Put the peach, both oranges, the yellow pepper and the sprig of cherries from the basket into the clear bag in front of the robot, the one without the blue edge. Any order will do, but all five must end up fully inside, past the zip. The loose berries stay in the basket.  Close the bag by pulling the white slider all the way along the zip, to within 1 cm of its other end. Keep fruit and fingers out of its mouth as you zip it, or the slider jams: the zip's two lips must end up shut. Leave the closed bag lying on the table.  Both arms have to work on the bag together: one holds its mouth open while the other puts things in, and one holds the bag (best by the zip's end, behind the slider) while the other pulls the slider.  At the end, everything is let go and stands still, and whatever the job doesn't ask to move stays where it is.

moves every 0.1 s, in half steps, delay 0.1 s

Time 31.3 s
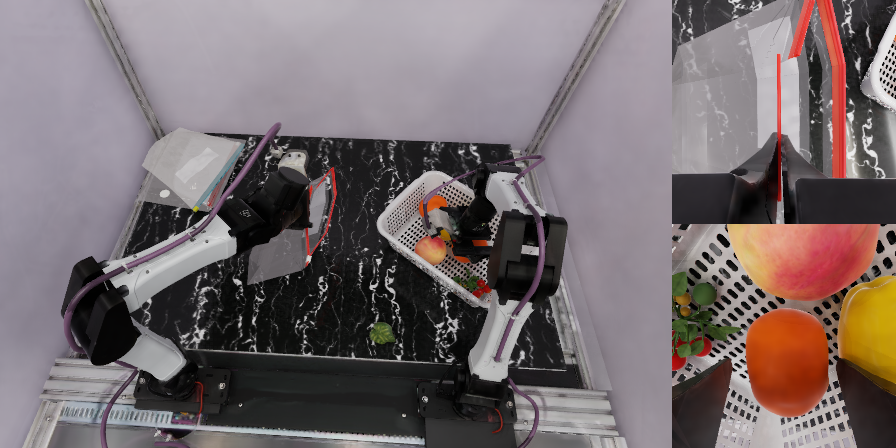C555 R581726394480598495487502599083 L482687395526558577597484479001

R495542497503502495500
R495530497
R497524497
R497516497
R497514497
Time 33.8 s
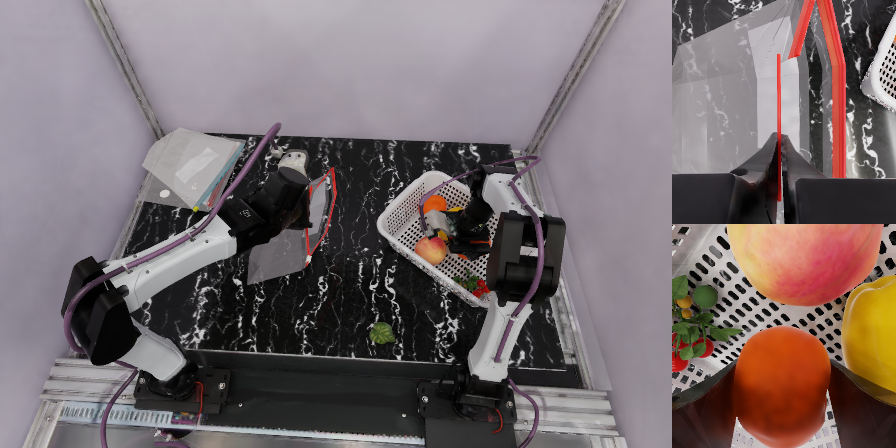C555 R581726394483598495488503599064 L482687395526558577597484479001

R504470501
R502480501
R502492500
R501502498
R500506500
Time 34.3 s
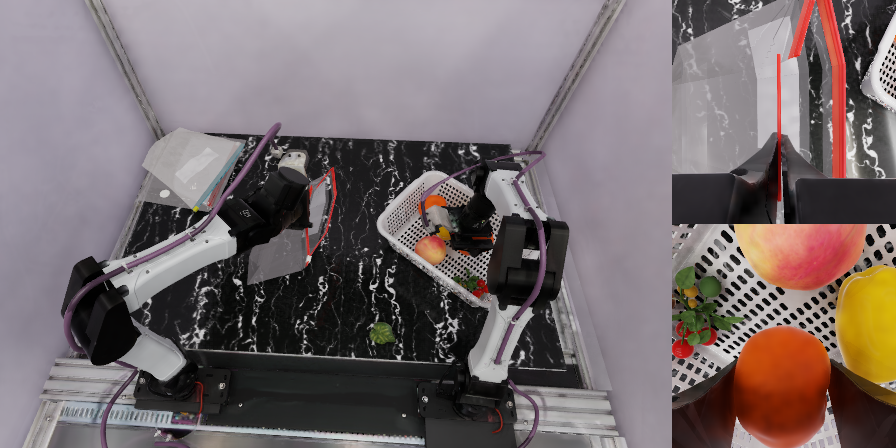C555 R581721394483598497488501599064 L482687395526558577597484479001

R500506502
R500506502
R500506502
R500506502
R499506502
R499506502
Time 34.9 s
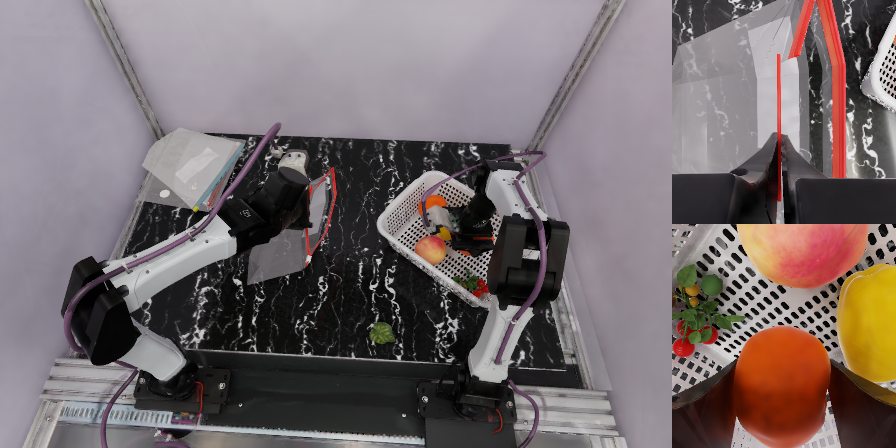C555 R581721394483598497488501599064 L482687395526558577597484479001

R499506502
R499506502
R499504502
R499504502
R498504500
R498504500
R498504500
R500504500
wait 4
R490488500501502504490 L498502499502502500499
R479476499500504510490 L498504499
R461452499501508520490 L498504499
R447434494499512529490 L498504499
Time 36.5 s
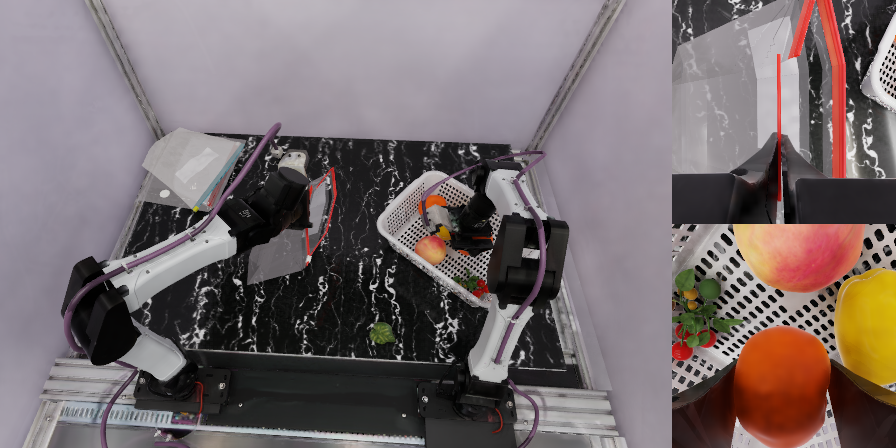C555 R579720395479598498488500599064 L482687395526558577597484479001

R443432487497512530490
R435428479494514534490
R428422474492514537490
R426414475492514537490 L500496498
R418410475493514539490 L501492498
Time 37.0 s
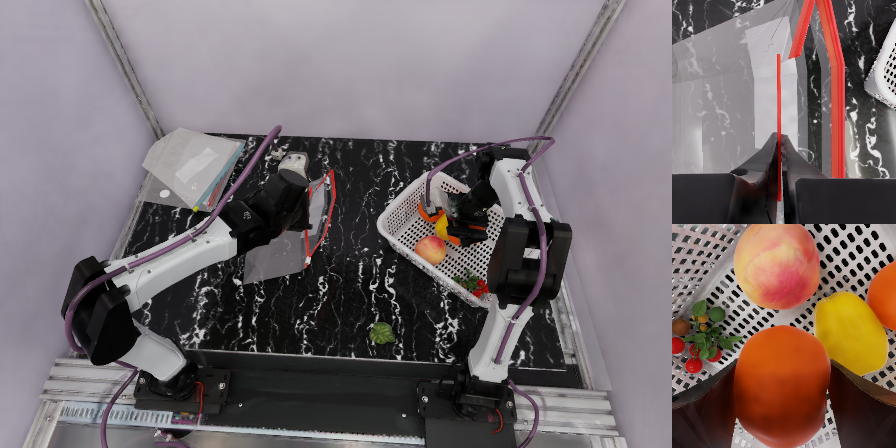C555 R571709396462592500494497600064 L482688395526559577597485479001

R413408474493514541490 L501490498
R415412471493514541490 L501490498
R409412473493514541490 L501492498
R404414476495514538490 L501496498
R398414479495514540490 L502498500
